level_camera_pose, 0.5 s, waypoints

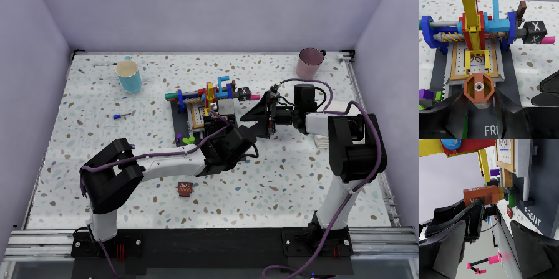R 112 832 511, -96 22 16, 21 97 -9, 69. L 24 823 499, -11 33 94, 99 0 11, 36. Camera 949, 0 88 48, 100 0 0
R528708378404522516521597491069 L506706375489533594599500511036

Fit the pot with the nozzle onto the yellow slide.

R528708377404522516521597491070 L504705377484528595599501516000
